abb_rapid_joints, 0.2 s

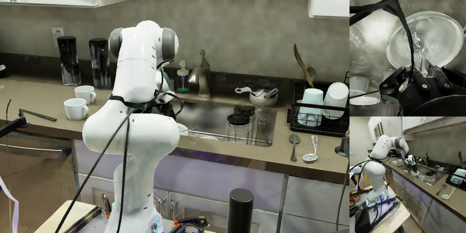R joints 15 41 -1 -98 -36 136 118, 676 91 -118, 15 -39 -91, 97 26 5, 31. Camera -741 -364 604, 87 28 -40, 31 -95 0
MoveAbsJ [15.0,40.6,-1.4,-97.6,-35.6,136.2,117.7], vmax, fine, tool0;
g_MoveTo 31.5;

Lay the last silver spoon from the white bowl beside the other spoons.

MoveAbsJ [14.5,42.7,-2.0,-96.5,-36.2,139.2,117.9], vmax, fine, tool0;
